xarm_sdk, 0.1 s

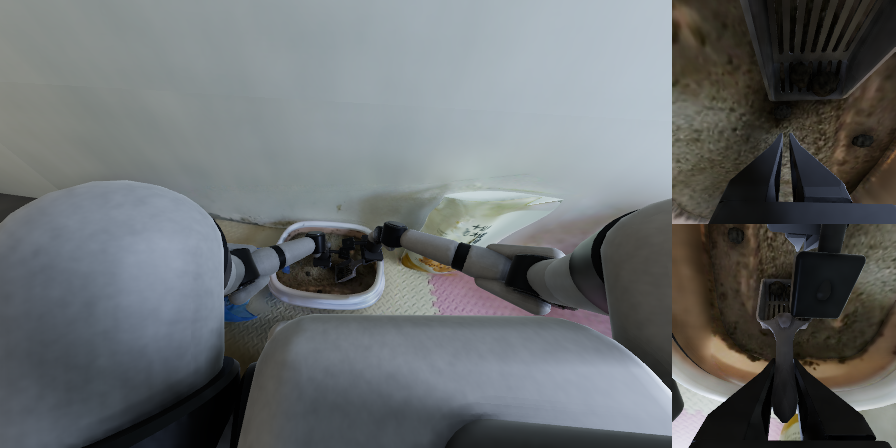R 468 -61 131, 2 17 -98, 100 3 2, 21. L 492 99 42, -1 -7 -100, -100 1 0, 8. Base. Camera 64 59 753, 69 -1 -72, 0 -100 1
right.set_servo_cartesian([467.8, -61.2, 130.9, 178.8, -10.0, 91.9])
right.set_gripper_position(203)
left.set_servo_cartesian([491.9, 99.1, 41.9, 179.8, -4.1, -90.6])
left.set_gripper_position(77)
base.move(0.0, 0.0, 0.0)

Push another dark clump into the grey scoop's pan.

right.set_servo_cartesian([471.1, -62.0, 125.9, 178.0, -9.8, 92.0])
right.set_gripper_position(0)
left.set_servo_cartesian([490.5, 99.2, 37.6, 179.4, -4.1, -90.6])
left.set_gripper_position(76)
